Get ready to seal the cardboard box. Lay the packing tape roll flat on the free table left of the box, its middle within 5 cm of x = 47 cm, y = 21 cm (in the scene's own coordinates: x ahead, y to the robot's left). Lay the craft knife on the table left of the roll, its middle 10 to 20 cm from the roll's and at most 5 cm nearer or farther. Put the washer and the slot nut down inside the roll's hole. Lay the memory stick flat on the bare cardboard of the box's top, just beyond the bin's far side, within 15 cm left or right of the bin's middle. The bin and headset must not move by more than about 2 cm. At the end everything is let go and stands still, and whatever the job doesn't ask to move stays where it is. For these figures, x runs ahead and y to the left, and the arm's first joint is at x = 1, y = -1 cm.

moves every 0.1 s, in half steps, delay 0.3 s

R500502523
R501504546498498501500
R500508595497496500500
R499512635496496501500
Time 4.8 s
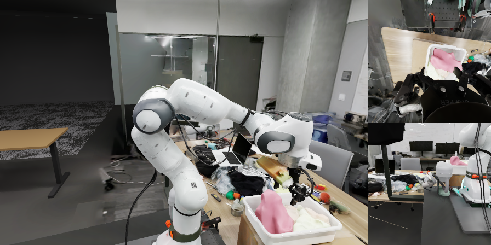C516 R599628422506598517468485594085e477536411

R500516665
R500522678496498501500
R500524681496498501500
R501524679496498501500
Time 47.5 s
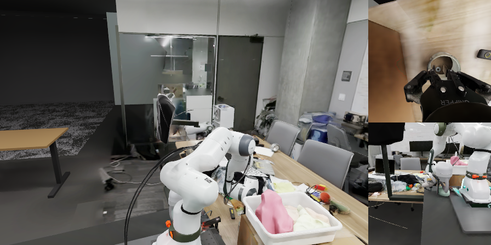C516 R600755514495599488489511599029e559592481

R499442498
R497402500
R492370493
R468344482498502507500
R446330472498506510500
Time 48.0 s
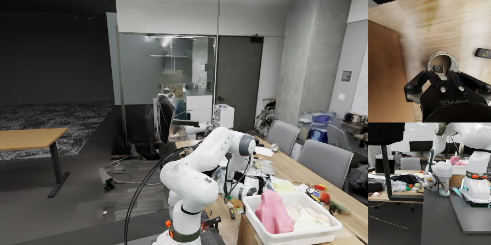C516 R601753515495599490490510599029e559590481

R411322464500512516500
R388322457502516522500
R372324450502518524500
R368326445503520526500
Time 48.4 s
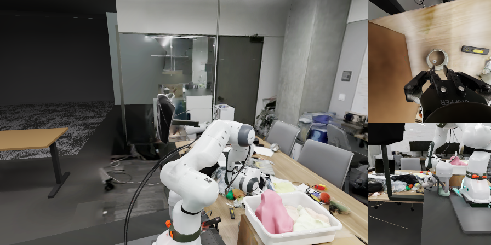C516 R602737517495600491492508599029e556578478

R363332436505522525500
R361338427505522525500
R357350413506522523500
R355362401506522523500
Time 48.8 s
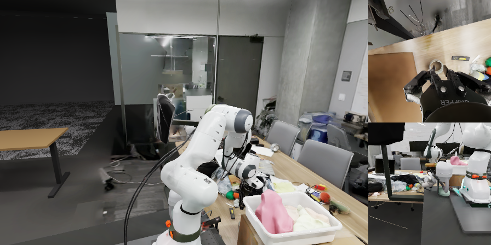C516 R587712516483598496503504600029e547556466

R354378384508522522500
R354390374506522521500
R355408363509522524500
R357422356510524525500
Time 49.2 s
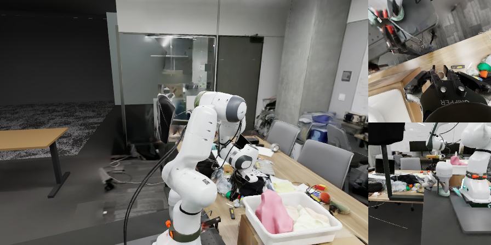C516 R571695509472596502514502599029e536542453

R364448348515526534500
R373468343520528540500
R388498343526532551500
R401520349531534557500
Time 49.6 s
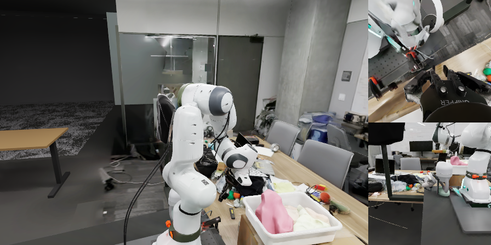C516 R551683493460591510527501596029e519532437

R417536379529528551500
R433548408524522542500
R449550444514512530500
R458550467508504519500
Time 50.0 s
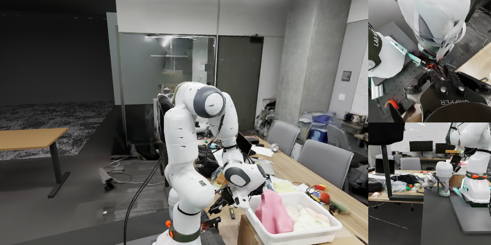C516 R533682466441576528543500590029e514531426

R475534485503500510500
R492520493
R504508499
R508502501
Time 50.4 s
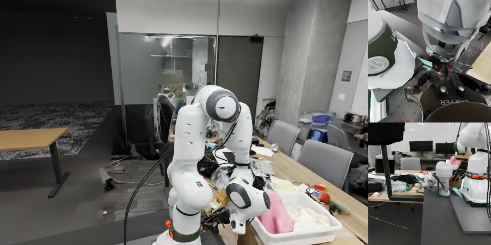C516 R525689457434564539550499586029e528533428

R510500502
R507500502
R504500502
hold
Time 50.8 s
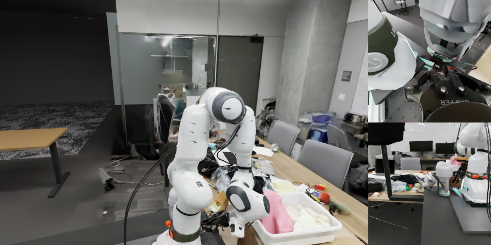C516 R523691456432562539550500587029e533535430

hold
hold
R481508508497494497471
R460516517497488493471
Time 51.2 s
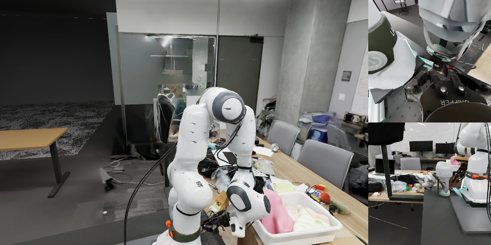C516 R524691456432563539550500587029e533535430

R438524525495480491474
R419528527492476491483
R425530519492478491492
R439534511494482492500
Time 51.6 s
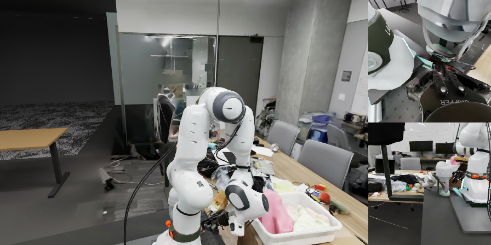C516 R523692458433564538548499588012e532535432

R460532502496488495500
R476532496496494498500
R487528493
R491526495
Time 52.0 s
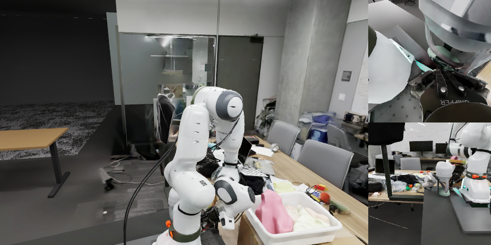C516 R514696462433569529539499592000e531536438

R494520499
R496516498
R509514492
R520512486
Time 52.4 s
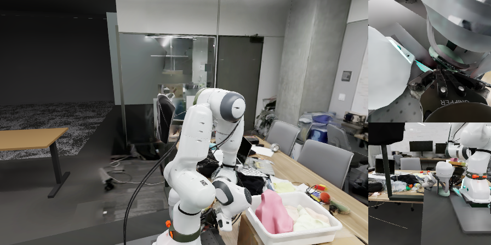C516 R512700462434570528538499592000e533537442

R532510482
R541510477
R550510472
R547508472
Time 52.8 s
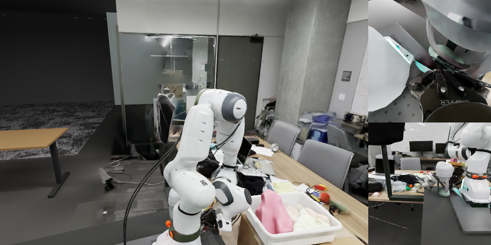C516 R511700462433569528538500592000e535538443

R535492477
R528478480
R538458480498500507522
R548440479499502506522
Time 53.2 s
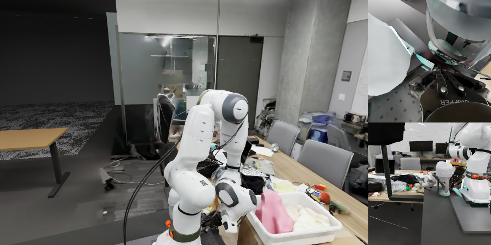C516 R518701460435571527537498593000e536538442

R550434482501502504531
R546434483501504504522
R527450489501504504513
R509464492499504506505
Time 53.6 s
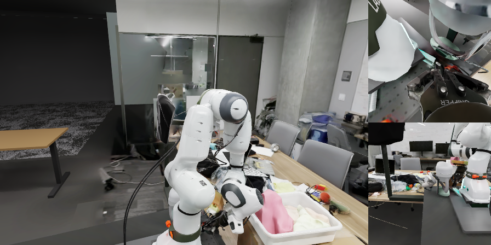C516 R524698456434571525535500593015e535537438

R497476493498502507500
R491482492496500508500
R490486490496500508500
R491486492497500505500
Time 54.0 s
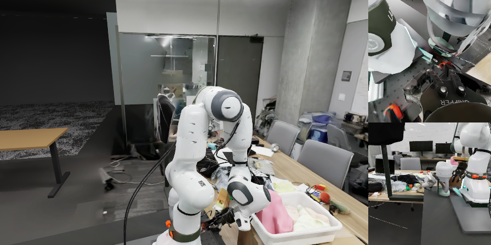C516 R530693456435571528537497593033e530534432

R495488494
R499490496
R499492498
R498496501
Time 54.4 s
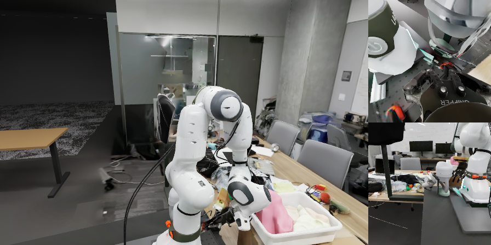C516 R529692455433570527537499593033e530534432

hold
R494502499
R494502499
R496502498
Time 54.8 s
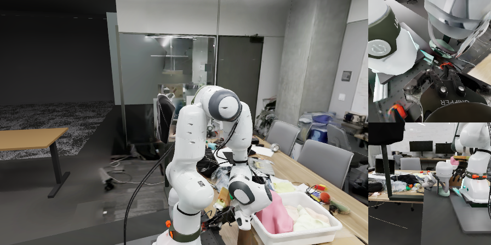C516 R529691455433569527537500593033e528534430

hold
hold
hold
hold
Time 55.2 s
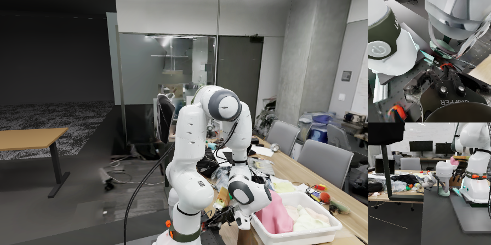C516 R529691455433569527537500593033e528534430

R479512509500500500467
R457520517500500500467
R439528526500500500470
R433534529500500497479
R438536525500498497488
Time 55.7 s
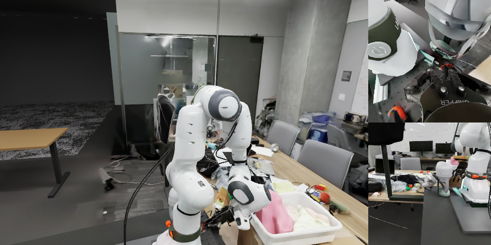C516 R528691455433569527537500593031e528534430

R457530514
R469532510
R476534509
R478534510
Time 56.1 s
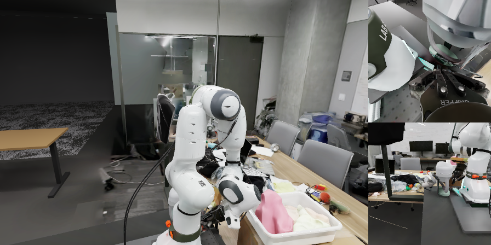C516 R518693459433569527538501592000e528534434

R482532507
R487532503
R494532502
R497534503
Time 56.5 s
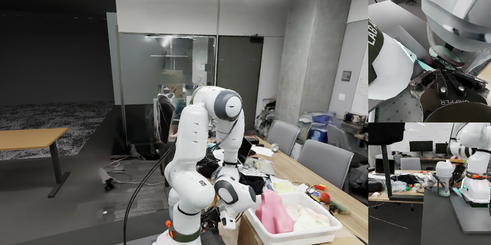C516 R515695461433569528539500592000e529535436

R500534503
R503536503
R503534500
R503532497
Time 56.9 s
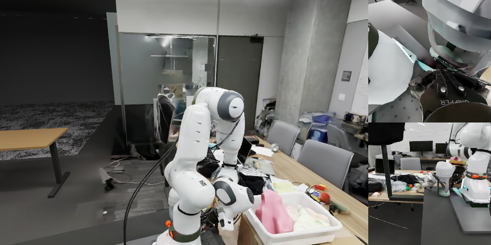C516 R513697461433569528539500592000e532536439

R502532496
R503530495
R503530495
R502528493
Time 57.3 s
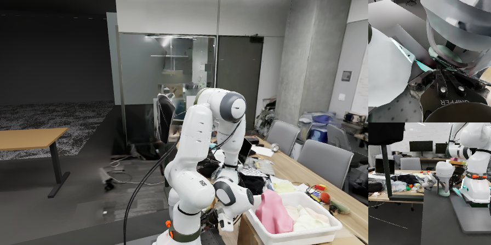C516 R513698462433568529539500592000e534537440

R502528493
R504528492
R504528492
R504528492
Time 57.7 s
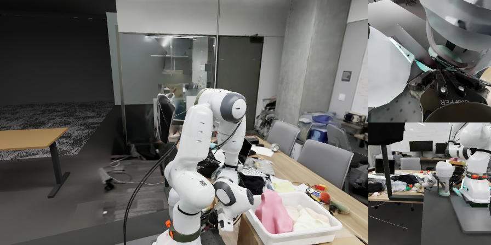C516 R513699462433568529539500592000e534538441

R504528492
R504528492
R504528492
R504528492
R504528492
R504528492
R504528492
R506516498
R508504504
R508510504
R507516502
R507516502
R507520502
R504522502
R504524502
R504524502
R503524503
R503524503
R503522503
R503522503
R503520503
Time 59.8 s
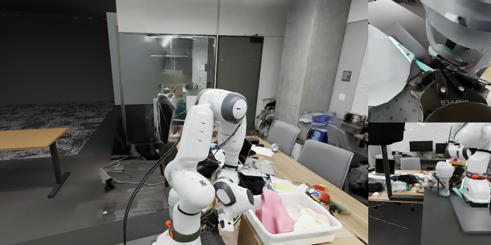C516 R513699462433569528539500592000e535538442

R501518504
R501512502
R501508502
hold
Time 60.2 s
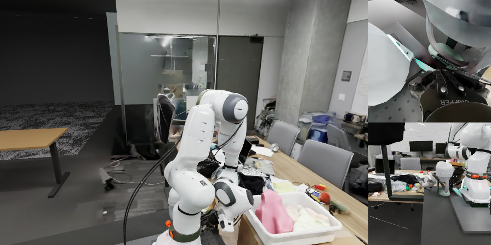C516 R513701462433569527538500593000e536539443

R500500500
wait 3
R506500498
R513500494
R519500492
R527500489
R535500482
R539500478
R541500477
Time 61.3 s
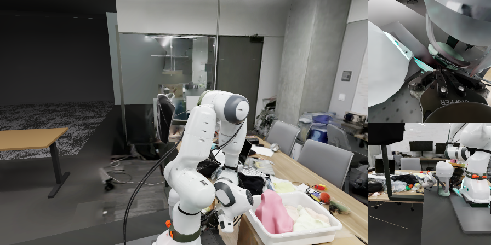C516 R513702462433569527537500593000e538540444

R539500476
R538484477
R534468478
R542450476497504503521
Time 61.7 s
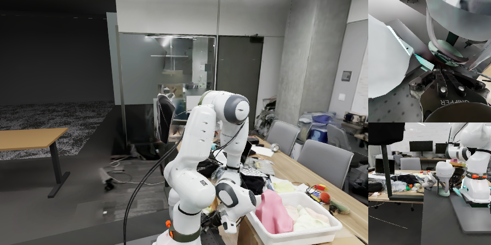C516 R517702461433569527536499593000e538540443

R551434477500504503521
R550428482501506504528
R544430485503506503520
R525444490501506502511
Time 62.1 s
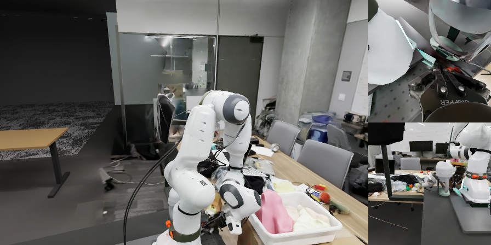C516 R522701457433570524535500594007e538539441

R509458492
R498468491
R491474489499502506500
R488476489498502507500
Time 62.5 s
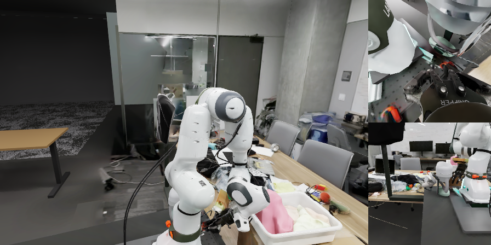C516 R529695456434571526536499593031e533536435

R492480491
R495484494
R497490497
R497496500
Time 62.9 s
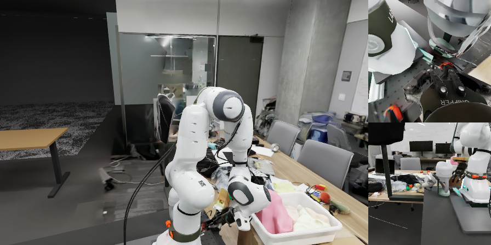C516 R529693456433569526536500593031e531535433

hold
hold
hold
hold
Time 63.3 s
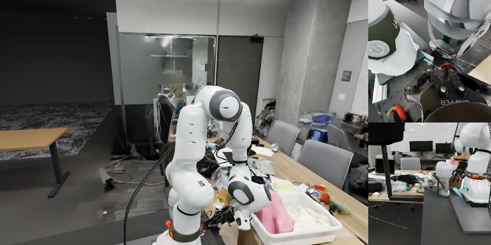C516 R529691455433569527537500593031e529534431

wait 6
R497506500500492497494
R493510498501482494494
R489514496500468490500
R485520494499456486500
R484524493498450481500
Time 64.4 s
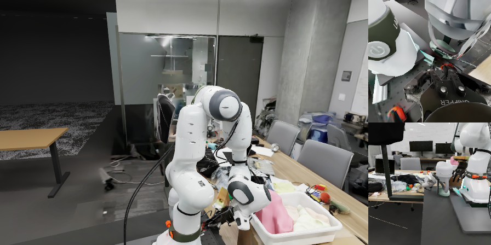C516 R528691455433569526536500593027e529534431

R480526491499446480500
R478528489500448482500
R478528489500452482500
R484530490503460485500
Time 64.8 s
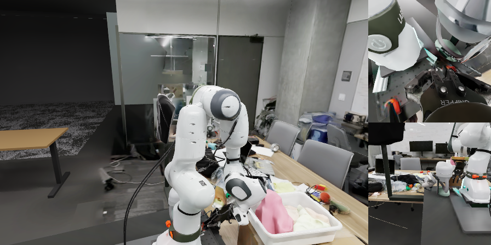C516 R526693455432573512518500598025e528534434

R487530490503466487500
R492530491502476490500
R495530491502482493500
R498528491503488495500
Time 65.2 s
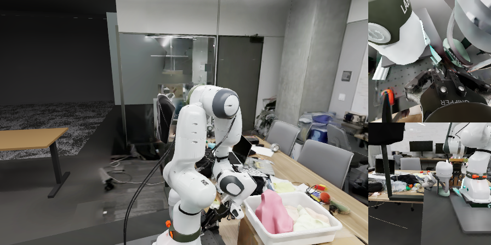C516 R523696454437577497496501600025e526534437

R499526493502490496500
R502524496503494497500
R502520499503496497500
R503516503503496497500
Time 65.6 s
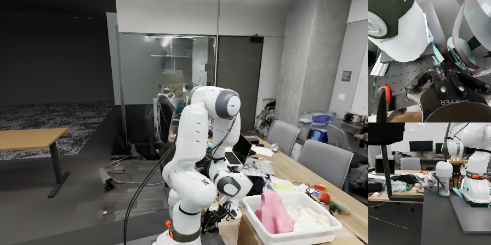C516 R522699453439579492488501599025e528535440

R505514506505496496500
R506512508505498496500
R505510509
R505510509
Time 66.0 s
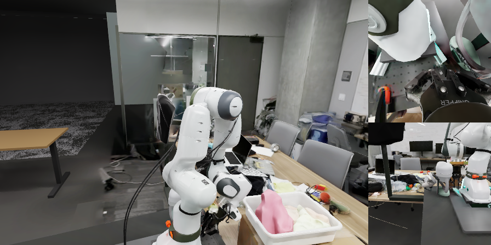C516 R521701452439579490487502599025e530536442

R505508509
R503508507
R502504506
R500502503
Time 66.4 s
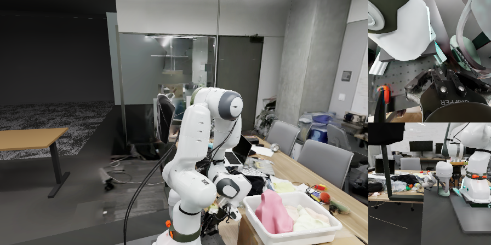C516 R522702452440579491486501599025e531537443

hold
hold
R500502500500500500475
R500500500500500500475
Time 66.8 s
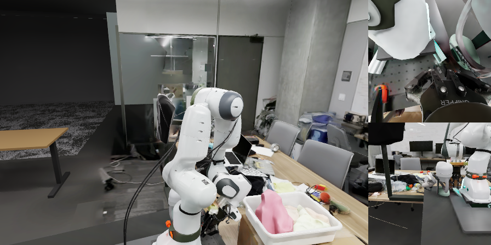C516 R522702453440580491486500599025e531537443

R500500500500500500477
R499502496498500501486
R501496494498500501493e501500502
R501496494497500500493
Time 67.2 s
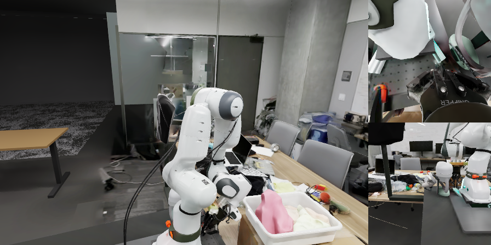C516 R522702453440580492486500599010e531537443

R501496494498500501493
R501496494
R501496494
R501496494
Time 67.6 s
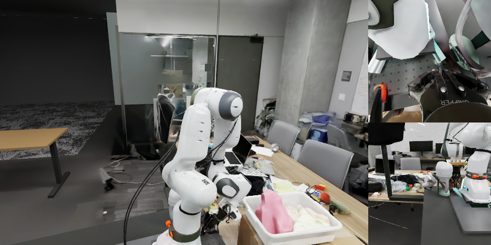C516 R522702453440580492486500599007e531537443

R501496494
R501496494
R501496494
R501496494
R501496494
R501496494
R501496494
R509472498
R516448500
R531418526499502496493
R544394554498502491493
R557382590497502484493
